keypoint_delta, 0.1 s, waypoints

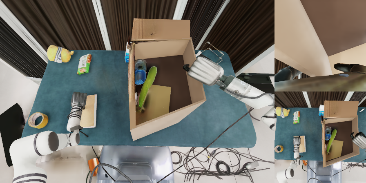R 250 486 343, 3 80 59, -94 -17 28, 48, tips -19 86 132, -30 127 147, -30 75 86, -44 80 72, -61 76 63. L -346 830 311, 5 98 18, -5 -18 98, 55, tips 9 84 136, 24 129 153, 27 75 91, 37 80 75, 56 79 69. Camera 854, 0 91 42, 100 0 0

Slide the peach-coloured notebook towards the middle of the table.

R499500499508501499494498503t500501499i500499500 L550504494500502493500499502i500499500
